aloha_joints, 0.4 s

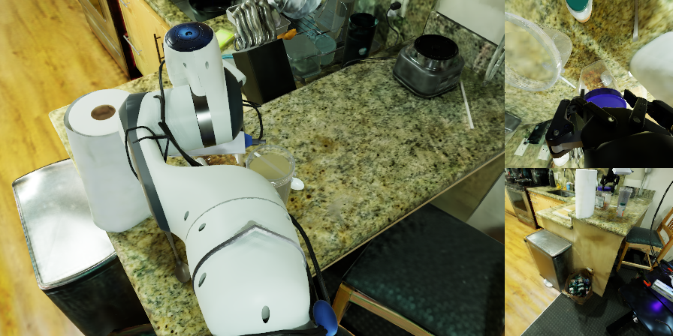R joints -6 31 15 -73 -11 118 11, 775 61 159, 28 -1 -96, 3 100 0, 88. Camera 155 9 824, 64 -4 -77, -7 -100 -1
[-0.103, 0.532, 0.261, -1.270, -0.189, 2.056, 0.199, 1.00]

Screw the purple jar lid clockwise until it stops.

[-0.106, 0.528, 0.263, -1.272, -0.186, 2.057, 0.187, 1.00]
